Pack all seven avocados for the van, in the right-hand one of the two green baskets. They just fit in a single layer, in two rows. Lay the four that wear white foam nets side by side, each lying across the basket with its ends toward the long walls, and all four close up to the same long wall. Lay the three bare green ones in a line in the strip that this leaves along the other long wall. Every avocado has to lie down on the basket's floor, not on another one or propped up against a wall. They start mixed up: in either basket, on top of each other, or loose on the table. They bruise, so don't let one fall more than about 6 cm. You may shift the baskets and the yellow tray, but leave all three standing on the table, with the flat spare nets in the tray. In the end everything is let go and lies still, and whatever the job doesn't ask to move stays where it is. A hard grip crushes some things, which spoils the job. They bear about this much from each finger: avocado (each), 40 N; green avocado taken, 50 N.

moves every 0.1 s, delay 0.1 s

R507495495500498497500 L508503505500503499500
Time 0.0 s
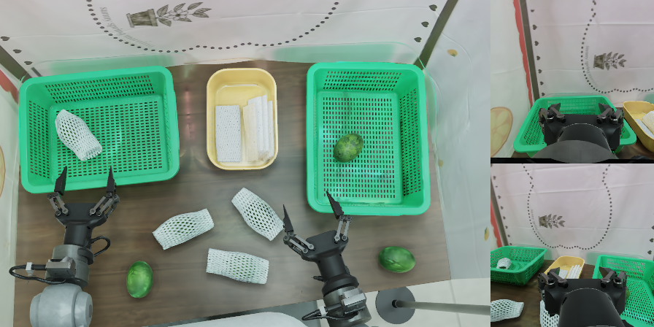C577 R526779292472524593596500529090e585715152 L421773310500528596600498501090e419755152

R514490490500495494500 L517506509499507498500
R528480479500490487500 L535514519499515495500e471511525
R538473471500486481500 L548519527499521494500e465516538
R542473468498484479500 L555523532498524494500
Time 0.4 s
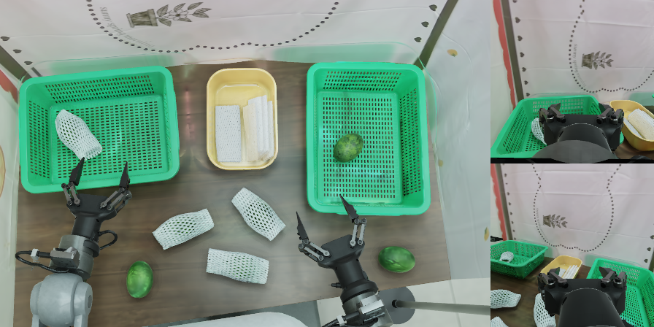C577 R534772288467526590592488537090e590698152 L431776315516528595599492486090e412759159

R541475470496484479500 L558523533498525493500
R538477477494484479500 L559523533497526493500
R535478483492485480500 L558524533495527493500
R529479491490485482500 L558522531492530494500
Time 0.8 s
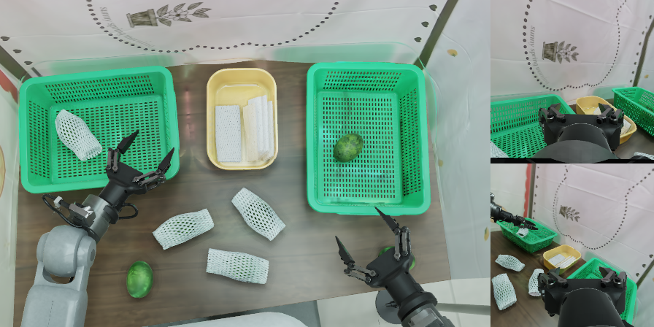C577 R549761278456541580575468558090e590661157 L455783327553527581585481451090e402766183

R524481497489485483500 L557521529489532495500
R518482503488486483500 L548516522486533499500
R516482507487487483500 L540513516485534502500
R511480509488488482500 L525507507486533508500
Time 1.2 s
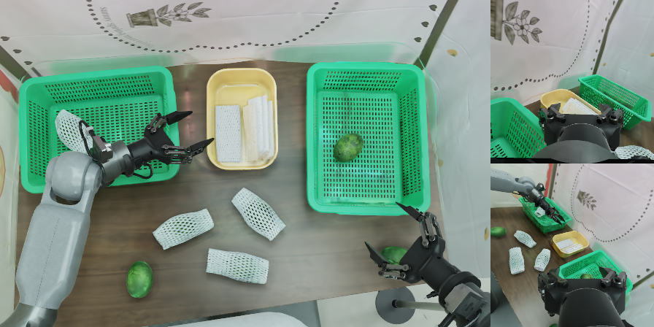C577 R558754277453560565558465574090e585641165 L475789335582532548557468424090e396767216

R510479510488489481500e487471520 L514507499486533512500
R506480512489490479500 L500502489487533514500
R504480514490491478500 L492501483487532516500
R500485515491491476500 L482499480490526515500e501447556
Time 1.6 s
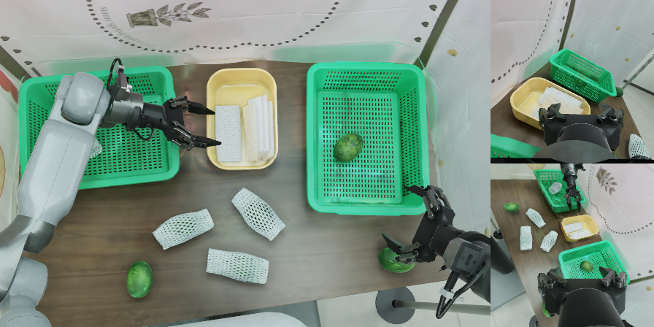C577 R563745282466583544536468588090e580627176 L482789332586550490516455412090e395749256

R498490516491490474500 L478497479493522512500e488434547
R494498516491488473500 L472502478496517511500
R493503518492488473500 L467505480497514512500
R491513523491486473500 L467502479498513510500e491443522
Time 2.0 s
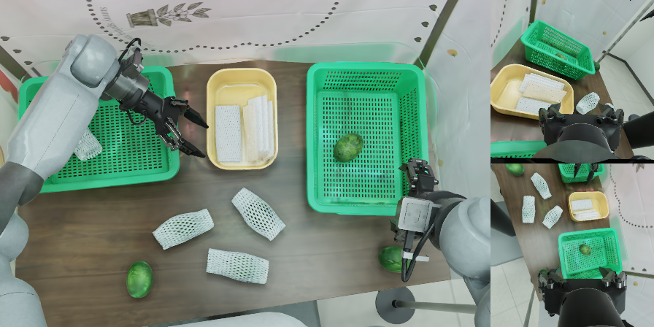C577 R563740287490594532517469594090e577617190 L477787325573558464499449414090e393728273

R491521526490484473500 L464501479499514510500
R491538530488480479500 L457501479500514511500
R492550534487477484500 L457501479499514511500
R496561534486478493500 L455500482500515511500e516442517
